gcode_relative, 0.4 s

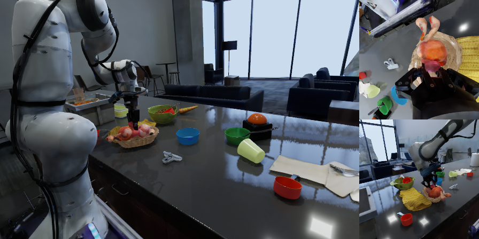R 397 238 83, -27 -32 -91, 22 90 -38, 30. Camera -110 -521 436, 70 62 -34, 64 -76 -7

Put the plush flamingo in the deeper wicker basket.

G91 G1 X0.1 Y0.5 Z-0.3 A0.0 B0.0 C0.0 S0.0
